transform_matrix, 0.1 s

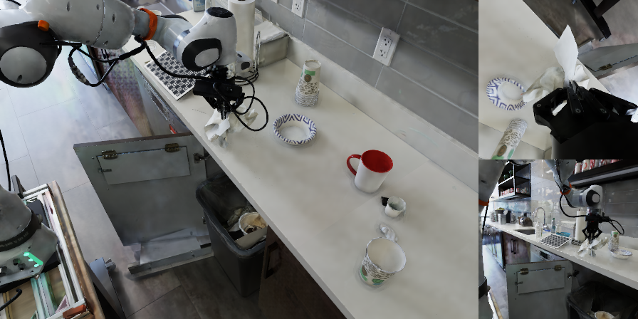R 669 24 113, 2 0 -100, -68 73 -1, 9. Camera 249 -712 832, 37 56 -74, 84 -54 1
matrix: -0.730 -0.683 0.021 0.669 -0.683 0.730 0.005 0.024 -0.018 -0.011 -1.000 0.113; gripper: 0.009

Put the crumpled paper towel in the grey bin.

matrix: -0.724 -0.690 0.000 0.654 -0.690 0.724 -0.003 0.024 0.002 -0.002 -1.000 0.119; gripper: 0.000
